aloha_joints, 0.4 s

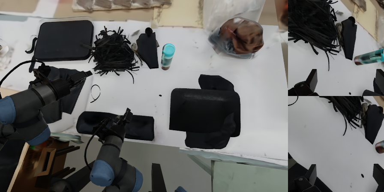R joints -34 -89 -130 -21 55 -4, 511 -52 212, 71 3 -71, 55 -65 52, 87. L joints -84 -96 -110 -20 63 -35, 660 123 316, 66 -38 -64, 23 -72 66, 88. Camera 467 -195 870, 22 7 -97, 11 -99 -4
[-1.458, -1.683, -1.913, -0.352, 1.103, -0.614, 1.00, -0.589, -1.549, -2.264, -0.367, 0.965, -0.074, 0.99]

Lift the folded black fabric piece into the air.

[-1.458, -1.683, -1.913, -0.352, 1.103, -0.614, 1.00, -0.894, -1.806, -2.020, -0.268, 1.171, -0.075, 1.00]
